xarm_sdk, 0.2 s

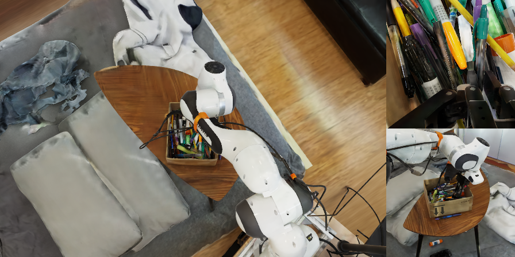R 548 -169 63, -11 32 -94, 95 30 -1, 8. Camera 298 149 1503, 17 -19 -97, -74 -67 0
arm.set_servo_cartesian([548.2, -168.7, 62.5, -179.7, -19.8, 107.6])
arm.set_gripper_position(87)

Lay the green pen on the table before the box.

arm.set_servo_cartesian([546.6, -165.7, 82.8, -179.9, -19.4, 108.2])
arm.set_gripper_position(0)
